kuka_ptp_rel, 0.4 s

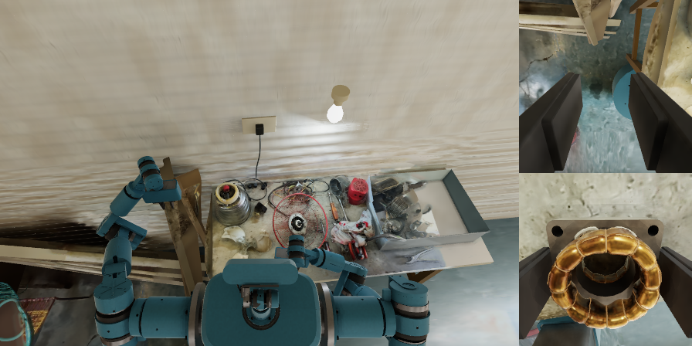R joints 128 -96 22 106 39 -121 -88, 279 -121 37, 0 1 -100, -10 -100 -1, 61. L joints -140 -68 129 -111 -60 130 -68, 470 394 248, 0 0 -100, 11 -99 -1, 29. Camera -155 -5 1405, 56 1 -83, 0 -100 -1

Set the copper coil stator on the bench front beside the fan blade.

R: PTP_REL {A1 0.31, A2 -0.27, A3 0.45, A4 -0.30, A5 0.68, A6 -0.14, A7 -0.53}
R: GRIP(72.0)
L: GRIP(28.9)
